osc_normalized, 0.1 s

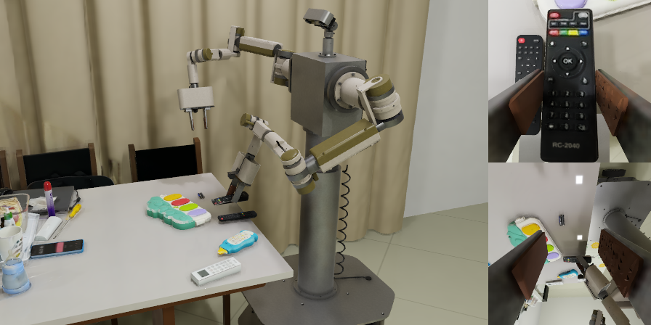R 414 -345 275, -1 32 -95, -100 0 1, 50. L 371 -31 72, 43 1 -90, 2 -100 0, 48. Camera 944 1679 871, -32 -88 -34, -94 34 0

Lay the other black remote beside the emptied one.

[0.000, 0.000, 0.000, 0.000, 0.000, 0.000, -0.18, 0.020, 0.014, -0.059, 0.004, -0.013, 0.003, 0.94]
